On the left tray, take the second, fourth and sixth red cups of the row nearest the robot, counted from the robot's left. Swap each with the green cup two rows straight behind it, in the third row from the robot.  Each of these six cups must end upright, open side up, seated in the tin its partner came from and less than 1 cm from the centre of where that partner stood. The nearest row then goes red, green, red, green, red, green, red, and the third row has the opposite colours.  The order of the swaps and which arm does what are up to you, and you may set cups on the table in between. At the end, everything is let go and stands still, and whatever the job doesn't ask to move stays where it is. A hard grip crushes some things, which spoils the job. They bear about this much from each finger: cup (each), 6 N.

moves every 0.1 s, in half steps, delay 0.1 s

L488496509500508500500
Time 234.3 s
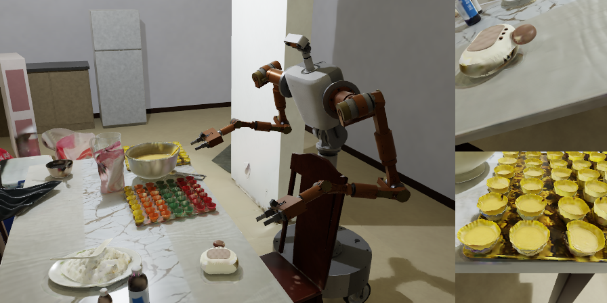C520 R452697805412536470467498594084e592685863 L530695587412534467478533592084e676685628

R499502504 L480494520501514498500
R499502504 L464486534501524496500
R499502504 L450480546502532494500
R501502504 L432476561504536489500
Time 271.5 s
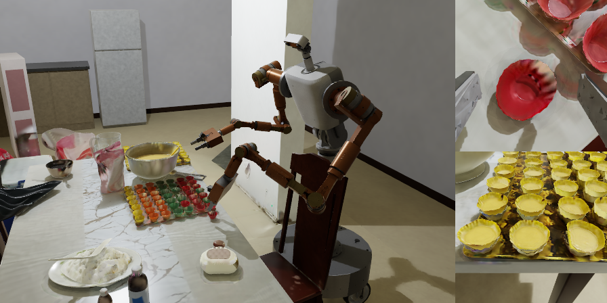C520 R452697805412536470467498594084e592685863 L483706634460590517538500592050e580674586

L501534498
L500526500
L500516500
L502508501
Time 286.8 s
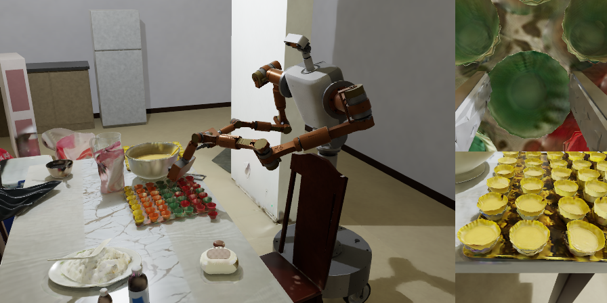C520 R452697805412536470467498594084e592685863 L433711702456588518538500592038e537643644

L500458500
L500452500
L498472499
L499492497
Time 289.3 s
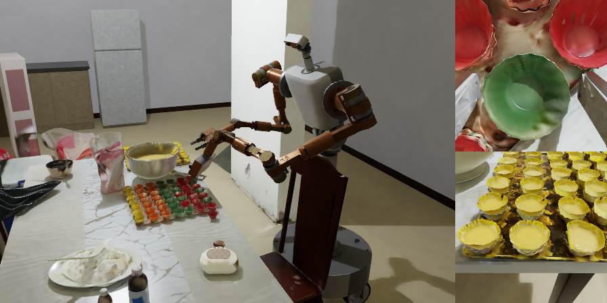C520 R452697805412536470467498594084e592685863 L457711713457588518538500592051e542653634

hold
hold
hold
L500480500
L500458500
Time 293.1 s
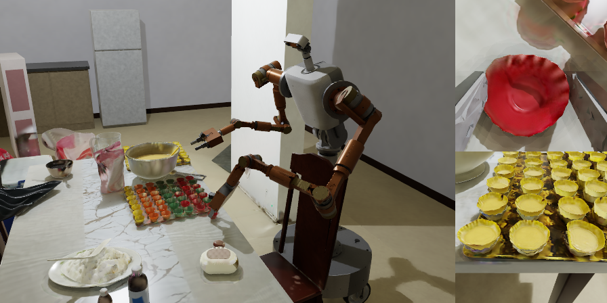C520 R452697805412536470467498594084e592685863 L484713634456588518538499593039e582662570

hold
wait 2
L500486500
L499472502
L500452500
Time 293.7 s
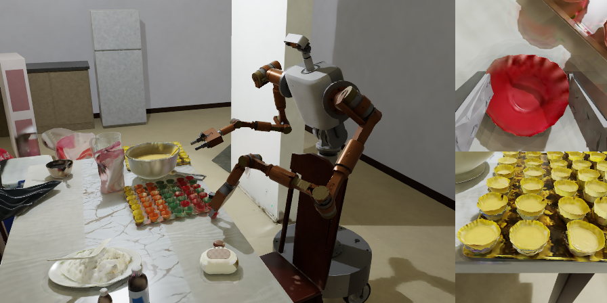C520 R452697805412536470467498594084e592685863 L484712634456588518538500592038e581661570

L500434500
L498458499
L498490499
hold
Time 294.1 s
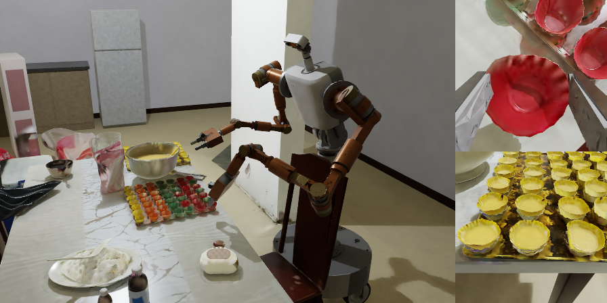C520 R452697805412536470467498594084e592685863 L483701635455588518538500592038e578658569

hold
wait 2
L484498520
L469498540
L450498569
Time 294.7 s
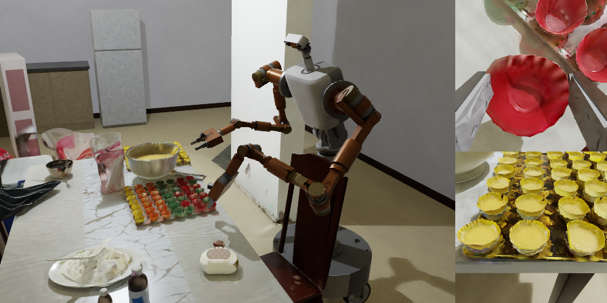C520 R452697805412536470467498594084e592685863 L482702637456588518538500593038e575659572

L436498585
L432496595
L432496595
L432496595
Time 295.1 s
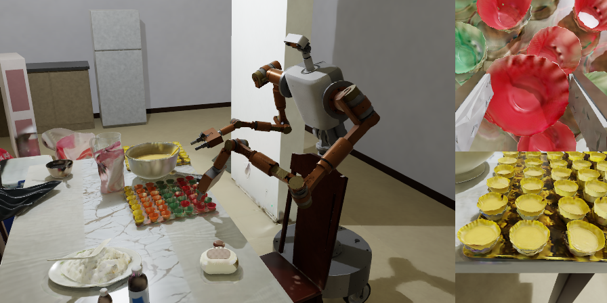C520 R452697805412536470467498594084e592685863 L469702654457588518538500593038e561658587

L432496595e439494599
L433496593e444490603
L434498595
L432496595
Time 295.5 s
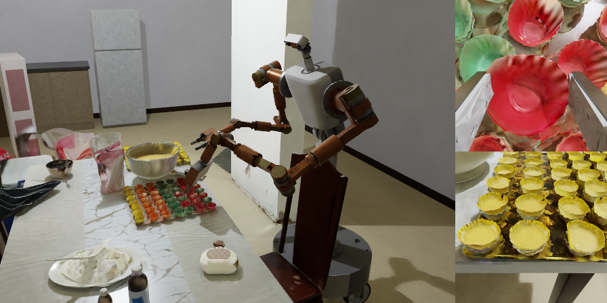C520 R452697805412536470467498594084e592685863 L454703674457588518537499593038e548656608

L432496595
L432496595
L434496595
L451502572
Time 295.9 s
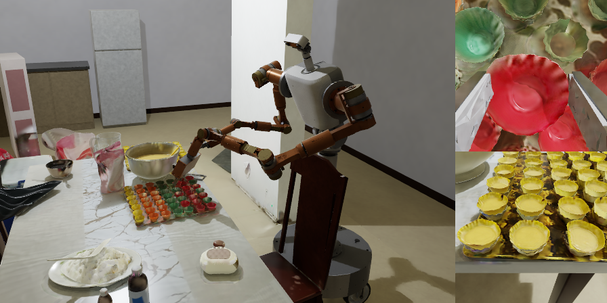C520 R452697805412536470467498594084e592685863 L438703693456588518537500593038e539648629

L470508549
L486520522
L497528508
L502530501
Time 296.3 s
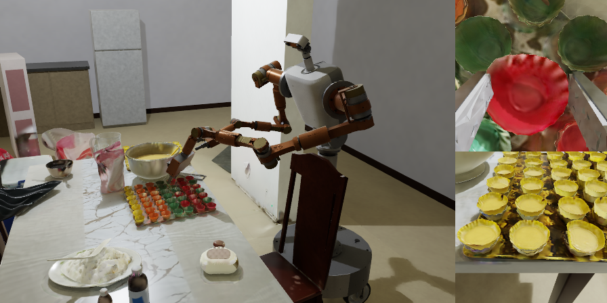C520 R452697805412536470467498594084e592685863 L432705702456588518538500593038e536642643

L502526501
L499516502
L499508502
L500504500500502500513e494490494
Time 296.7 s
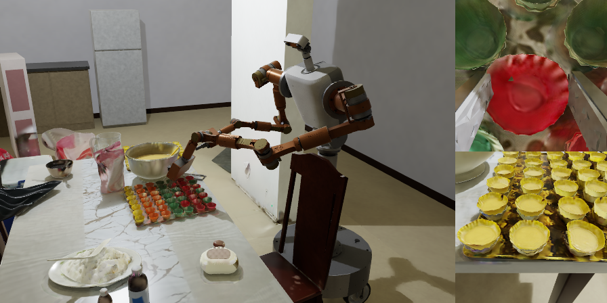C520 R452697805412536470467498594084e592685863 L433710702456588518537500593038e537644644

L500502500500502500513e493488491
hold
hold
hold
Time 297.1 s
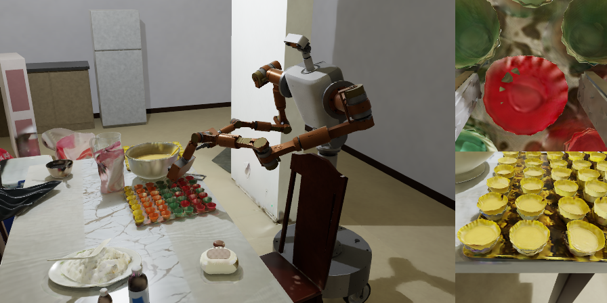C520 R452697805412536470467498594084e592685863 L433711702457588519539500592050e536642644

hold
L500480500
L500458500
L519452483
L537452469
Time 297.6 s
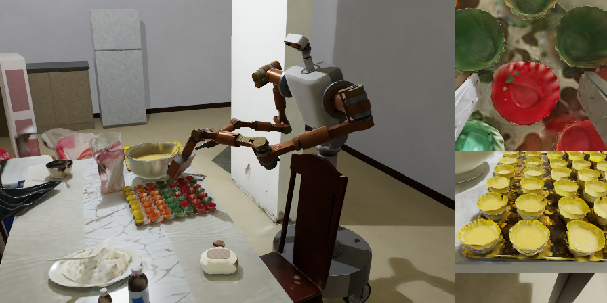C520 R452697805412536470467498594084e592685863 L434705702456588519539500592050e535641640

L561440448498500499534
L579424428498498499534
L584428426500500500514
L584438426
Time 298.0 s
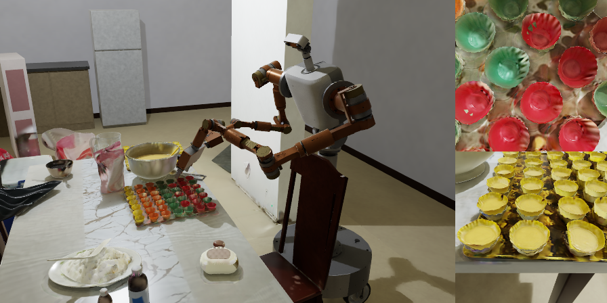C520 R452697805412536470467498594084e592685863 L448691691457588518539500592084e538644620

L583454428
L583468428
L562484446
L540496465
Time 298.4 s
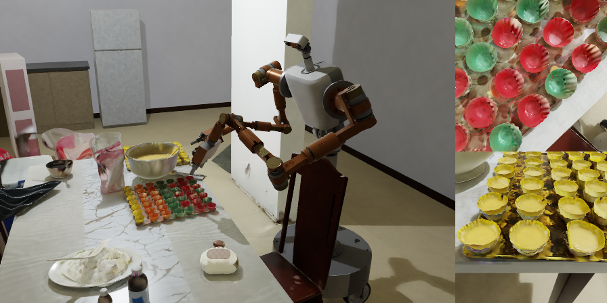C520 R452697805412536470467498594084e592685863 L466681676457588518539500592084e544648601

L519500483
L503502497
hold
hold
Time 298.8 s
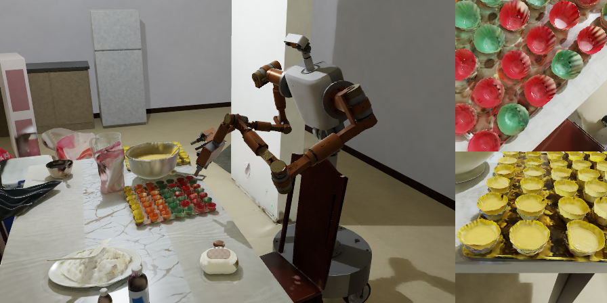C520 R452697805412536470467498594084e592685863 L470681673457588518539500592084e547649597

hold
hold
hold
hold
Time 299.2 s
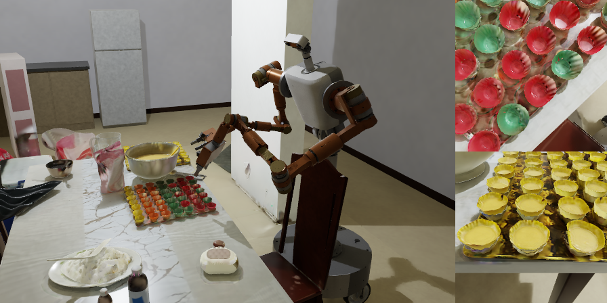C520 R452697805412536470467498594084e592685863 L470681673457588518539500592084e547649597

hold
hold
hold
hold
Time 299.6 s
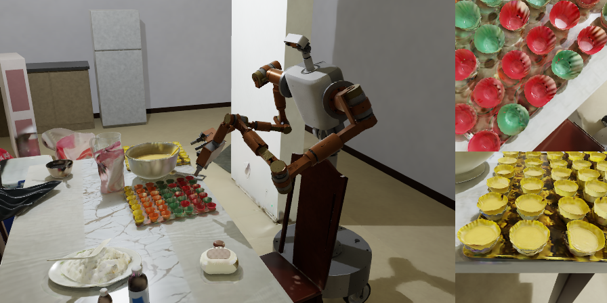C520 R452697805412536470467498594084e592685863 L470681673457588518539500592084e547649597

hold
hold
hold
hold
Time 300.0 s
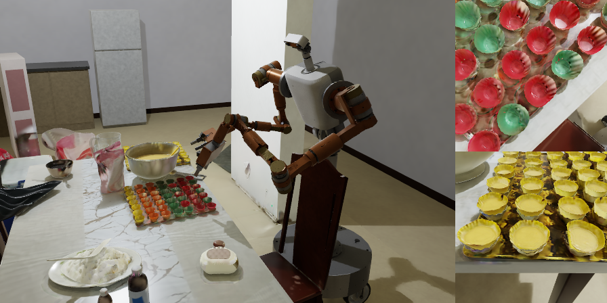C520 R452697805412536470467498594084e592685863 L470681673457588518539500592084e547649597

done
